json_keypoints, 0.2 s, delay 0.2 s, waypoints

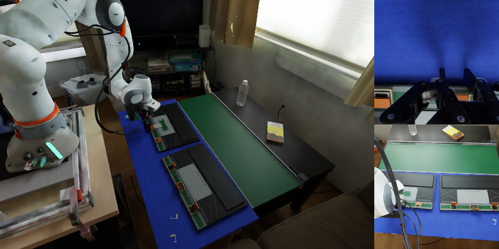R 367 277 43, -8 -2 -100, 2 100 -2, 34. Camera 236 -642 856, 30 69 -66, 92 -40 0
{"arm": {"points": [376.6, 279.0, 162.8, 366.2, 249.7, 43.8, 367.4, 303.6, 42.6]}}

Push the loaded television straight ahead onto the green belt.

{"arm": {"points": [373.2, 281.3, 164.9, 364.9, 253.6, 45.3, 366.2, 307.6, 44.9]}}
